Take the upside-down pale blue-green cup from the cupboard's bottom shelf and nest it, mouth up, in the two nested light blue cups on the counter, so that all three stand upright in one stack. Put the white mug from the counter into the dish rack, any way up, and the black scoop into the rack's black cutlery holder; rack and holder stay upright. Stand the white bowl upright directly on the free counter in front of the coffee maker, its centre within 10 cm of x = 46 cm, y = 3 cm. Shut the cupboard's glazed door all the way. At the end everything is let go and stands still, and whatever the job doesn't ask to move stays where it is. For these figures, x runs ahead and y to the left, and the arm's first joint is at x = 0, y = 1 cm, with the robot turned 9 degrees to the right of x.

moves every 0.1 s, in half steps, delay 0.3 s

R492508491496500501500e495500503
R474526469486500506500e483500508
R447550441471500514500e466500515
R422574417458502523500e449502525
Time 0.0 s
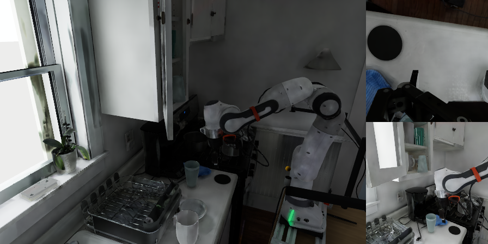C521 R546668524516599500475504403088e650570502

R406592408450506529500e433504530
R400600414449514531500e423506534
R407600435454520530500e420510533
R418594459463524527500e424512530
R437580481475524522500e437512523
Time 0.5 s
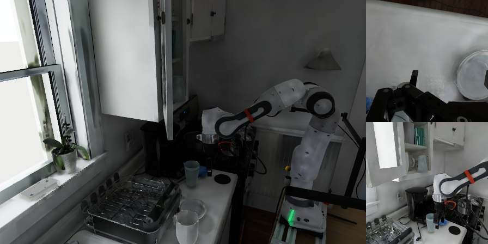C521 R535678512503598479473481406088e644571504

R458558494485520516500e456510516
R478530498493512510500e479506508
R490510497496504507500
R495498496
R497494495
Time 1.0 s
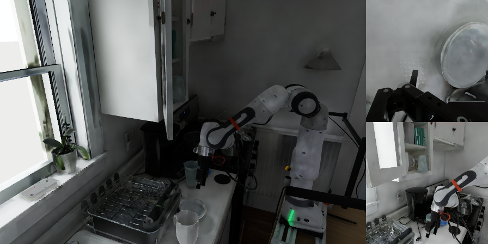C521 R522694506486591461464458416088e631573509

R499494496
R499494498
R501496498
R502496499
R504498499
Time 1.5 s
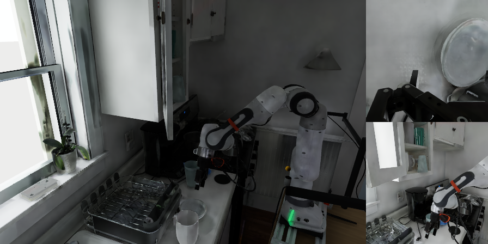C521 R521695506484590460464457417088e630573510

R504498499
R504498499
R504496499
hold
hold
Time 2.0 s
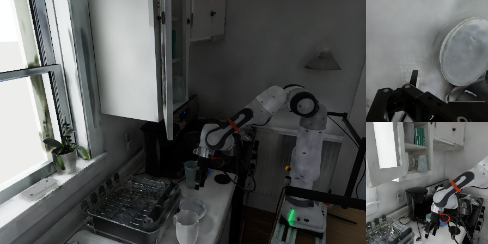C521 R521695506483590460465456417088e630573510

hold
hold
hold
hold
R493526490505500497464
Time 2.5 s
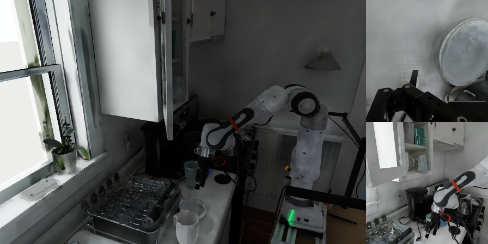C521 R521694506483590460465456417088e631573509

R487550480510500495464
R482576470512502493460
R477594464513502491460
R478596469509502492468
R478590475506500493477
R479566486504502495460
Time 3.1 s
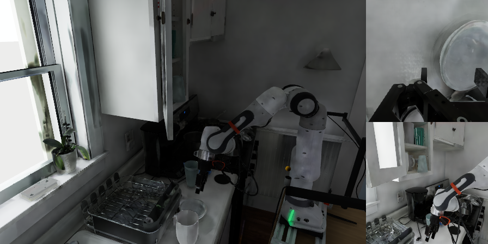C521 R521699503483591463465459416062e629573509

R479540492501502496461
R478520496501502498470
R478508496501502498478
R480506496501502498487
R485510495499502498493
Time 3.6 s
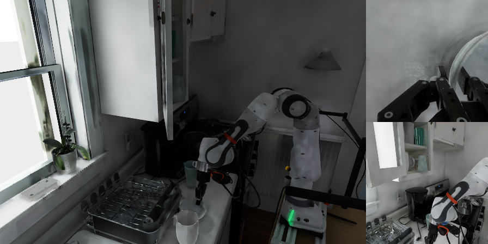C521 R520711499485593466464463414018e620576510

R504482507501500498493
R523456521501500498493
R542436535
R557418546
R555430539
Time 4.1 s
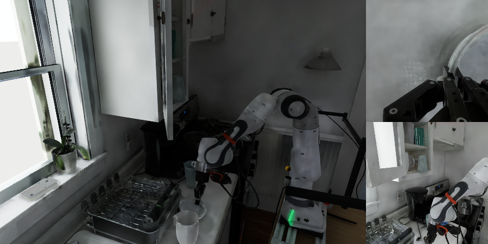C521 R518711499485593466464463415007e620576510

R551448525
R540468512
R534482504
R528488504
R526488503
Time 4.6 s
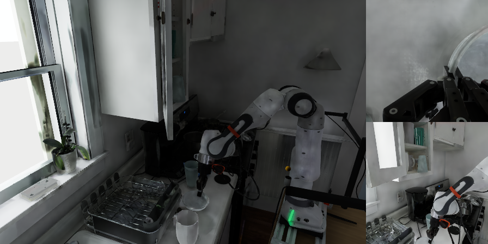C521 R522702505484593466463463415007e627574509

R522488504
R515488505
R507492504
R502496501
hold
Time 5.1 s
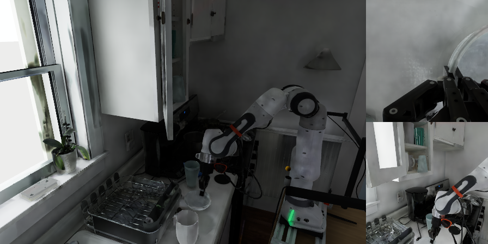C521 R525701505485593466463463415007e630573509

R498504499
R496504499
R496504499
R496502499
R496502499
R496502499
R496502499
R496502499
R510504524500498500494
R521506548500496500493
R535506573500494500493
R547506589500490500493
R548504585499488502494
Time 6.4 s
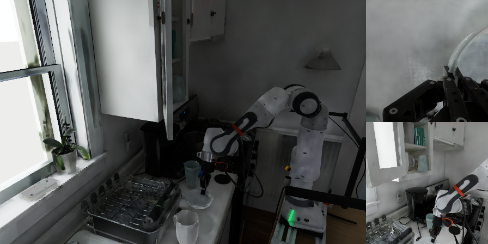C521 R526700506485593466463463415007e632572509

R551500582499488502494
R552498578499486504494
R551496573499486504494
R553494576499486504494
R553494576501486504494
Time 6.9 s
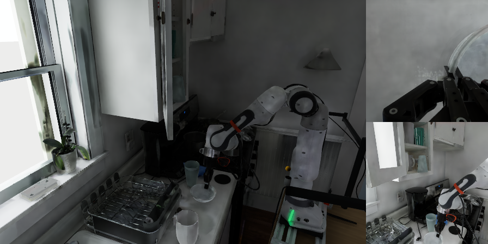C521 R533702522488593466465464414007e632572511

R550496571501488504494
R545512565501488504494
R545528561499488504494
R532546541499490504493
R520562523499492502494
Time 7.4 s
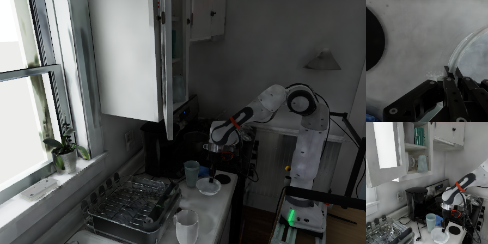C521 R541703537489593465469464412007e633572514

R506552508499492502494
R495536503501494504494
R491520502500496506494
R487508502500498506493
R487508502500498506539
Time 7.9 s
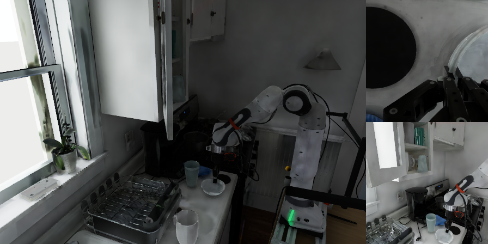C521 R547710543492593464471463411007e631573517

R487506502500498506539
R491484510500498506537
R497462518501498504529
R501442525501500504520
R509428528499500502512
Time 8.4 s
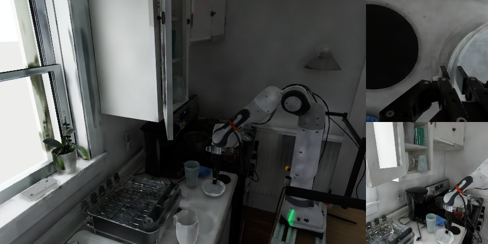C521 R547711543491593464473463411022e630574517

R515440519
R517458511
R516476503
R515486498
R515490498
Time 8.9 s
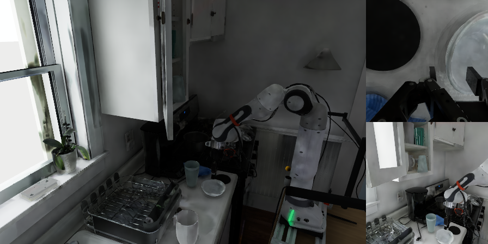C521 R545704547488593465474463411046e633573517

R515490500
R512490501
R508492500
R506494502
R502498499
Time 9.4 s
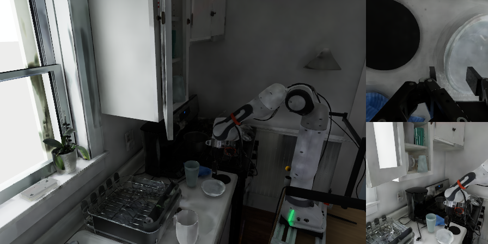C521 R546702547489593464474463411046e635572516

hold
hold
hold
hold
hold
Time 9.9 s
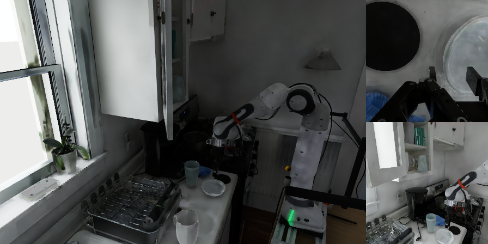C521 R547701547490593464473463411046e636572515

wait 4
R483490478509496498500
R470480454516492494500
R467478451516492494500
R455472439520492495492
R450468437523492494492
R446466434527492493495
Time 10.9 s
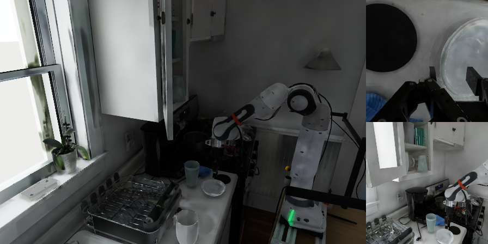C521 R546700544493594467474466409046e636572514

R454474451520494497500
R448474449520492497496
R446476451520492495500
R436474442523490492500
R421476437521484492500
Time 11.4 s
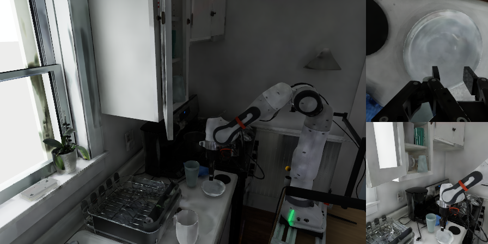C521 R540695532500598480479480404038e638571510

R410484438518480489500
R403492448517478486500
R393506467511476484500
R385518481506474485500
R379526492503472484500
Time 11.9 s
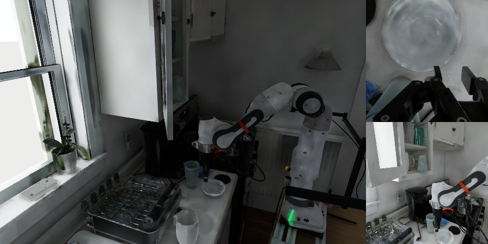C521 R530689522504600495487496401034e634572508

R379534506501470484500
R381540515498468485500
R383542522496466484500
R393546537496466484500
R404548551496466484500
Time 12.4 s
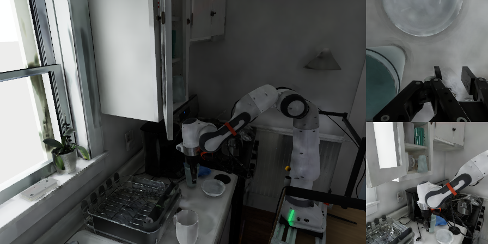C521 R513689520510599503502503400034e618577512

R411548561496466486500
R429550573498468487500
R442546577497472489500
R456544571496476491500
R465538561496478491500
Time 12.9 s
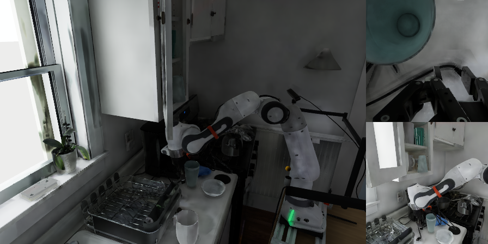C521 R498695528517598507521503402034e601588518

R474530540496484493500
R476526531496486493500
R480524525495486494500
R482522526497486495500
R484524525497488495500
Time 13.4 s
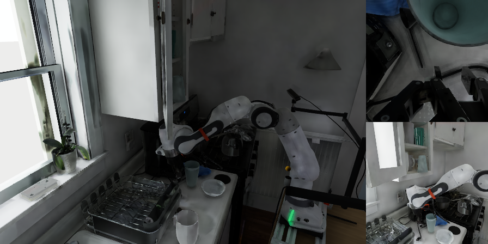C521 R493700540520598509531503405034e594595522

R487524523497490495500
R488524519495490494500
R488524519495490494500
R486524519495490494500
R487522515497490495500
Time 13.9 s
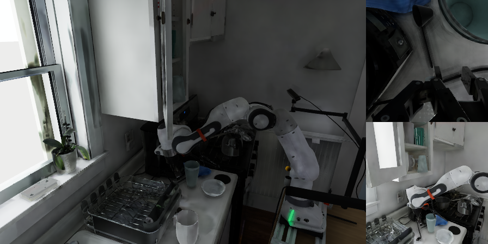C521 R491701545520597510534503406034e592598523

R489520509497492495500
R491518504497492497500
R492516500497494497500
R494516500497494497500
R494516500497494497500
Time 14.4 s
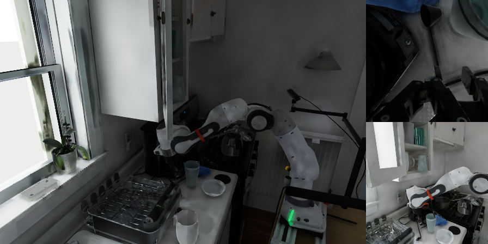C521 R491702547521597511536503407034e590600524

R494516500497494497500
R494512498
R496506499
hold
R499498498
